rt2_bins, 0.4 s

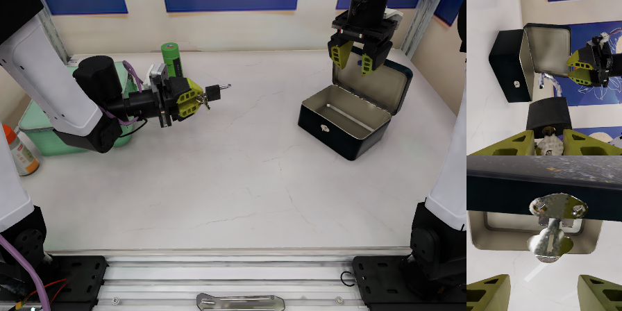R 350 -249 182, -1 -9 -100, -72 -69 7, 41. L 330 64 136, 32 -95 -4, -6 -6 100, 16. Camera -150 -21 477, 67 2 -74, 1 -100 -3

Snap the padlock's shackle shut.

0 115 168 123 121 110 228 124 128 128 128 128 128 128 255
